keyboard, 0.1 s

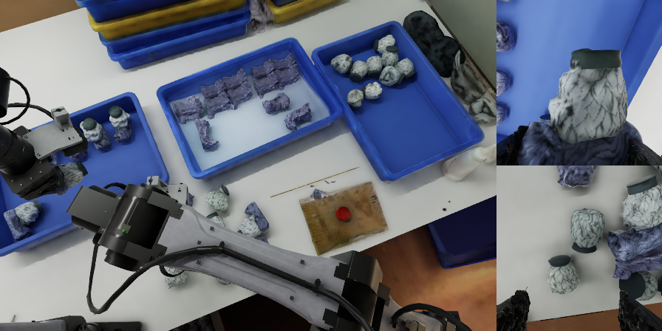R -130 585 60, -5 100 0, 100 5 8, 62. L -362 551 181, -2 100 -1, 65 1 -76, 57. Camera 702, 0 94 35, 100 0 0

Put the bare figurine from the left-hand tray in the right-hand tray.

R> a2 f2 s4 q1 L> x6
